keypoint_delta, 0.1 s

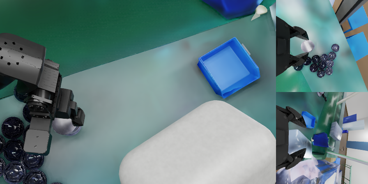R 443 875 269, -51 60 62, 77 -1 64, 92. L -190 989 84, -2 97 -23, -99 1 12, 57. Camera 1091, 0 99 16, 100 0 0

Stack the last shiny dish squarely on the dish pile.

L501511505510499500489500503
